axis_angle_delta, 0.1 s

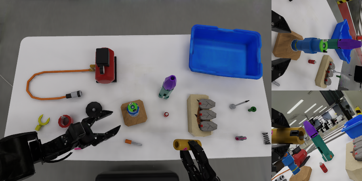R 290 -171 192, 93 33 -14, -29 47 -83, 36. L 387 89 112, 44 -75 -50, -86 -51 0, 57. Camera 302 -1 849, 27 1 -96, 0 -100 -1

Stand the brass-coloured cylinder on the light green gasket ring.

right position: 3.2 4.9 1.0; rotation: 0.97 -0.20 0.17 15.4; gripper: 2.4
left gripper: 5.8
